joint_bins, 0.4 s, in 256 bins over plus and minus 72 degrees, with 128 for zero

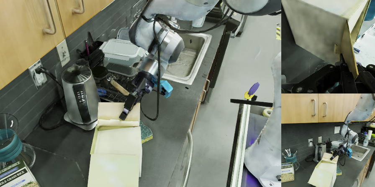R joints 30 26 -48 -137 86 104 -83, 488 54 183, 24 81 -53, -15 57 81, 3. Camera 241 528 801, 26 -67 -69, -93 -36 0

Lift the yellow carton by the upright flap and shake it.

142 82 138 113 90 193 157 1
